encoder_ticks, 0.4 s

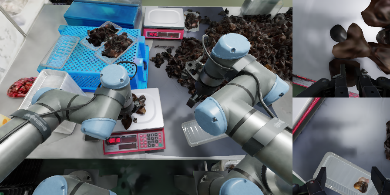R joints -55 -72 -125 -74 90 -11, 355 -214 200, 0 0 -100, 72 -69 0, 70. L joints -105 -75 -131 -64 90 -43, 298 88 144, 0 0 -100, 47 -88 0, 15. Camera 75 2 759, 46 0 -89, 1 -100 0
1424,1231,630,1211,3075,1919,70,856,1190,560,1321,3076,1555,15

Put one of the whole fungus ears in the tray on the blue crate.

1424,1231,630,1211,3075,1919,70,856,1223,623,1224,3076,1555,1
